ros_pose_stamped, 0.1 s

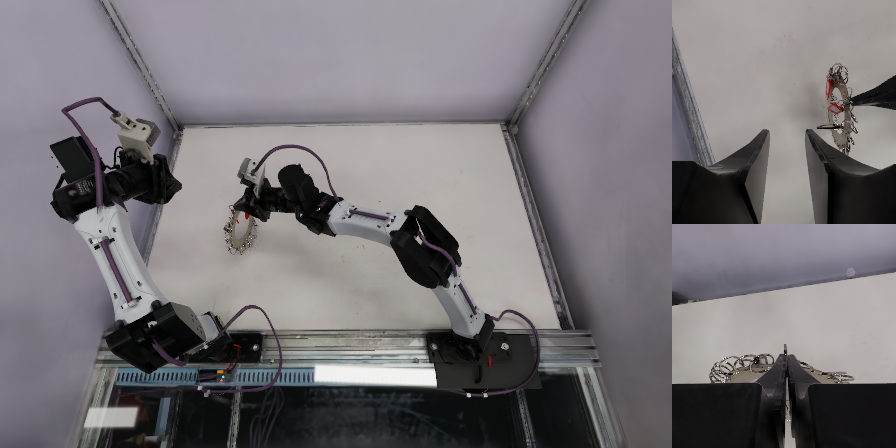R 305 261 194, 16 98 -12, 99 -17 -1, 2. L 293 378 308, 78 -29 -56, -34 -94 2, 30. Camera -178 8 951, 49 1 -87, 0 -100 -1
right_pose: {position: {x: 0.3046, y: 0.2606, z: 0.1936}, orientation: {x: -0.574, y: -0.482, z: -0.504, w: 0.429}}
right_gripper: {position: 0.0015}
left_pose: {position: {x: 0.2934, y: 0.3777, z: 0.3080}, orientation: {x: 0.870, y: -0.147, z: 0.462, w: 0.088}}
left_gripper: {position: 0.0297}

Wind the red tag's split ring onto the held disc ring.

right_pose: {position: {x: 0.3044, y: 0.2600, z: 0.1944}, orientation: {x: -0.575, y: -0.481, z: -0.503, w: 0.429}}
right_gripper: {position: 0.0000}
left_pose: {position: {x: 0.2975, y: 0.3880, z: 0.3060}, orientation: {x: 0.877, y: -0.140, z: 0.453, w: 0.073}}
left_gripper: {position: 0.0287}
